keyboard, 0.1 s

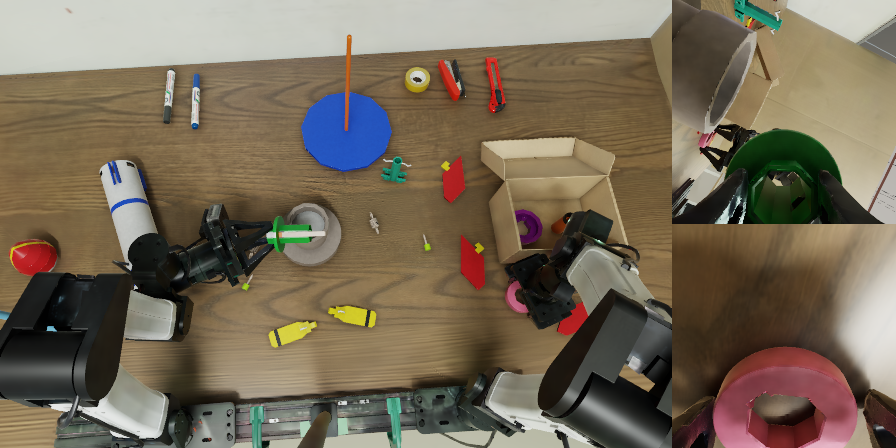R 348 820 151, 1 100 0, 37 0 -93, 68. L -116 702 235, 89 8 45, -12 -91 40, 30. Camera 835, 0 94 34, 100 0 0

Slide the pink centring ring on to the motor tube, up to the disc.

L> x30
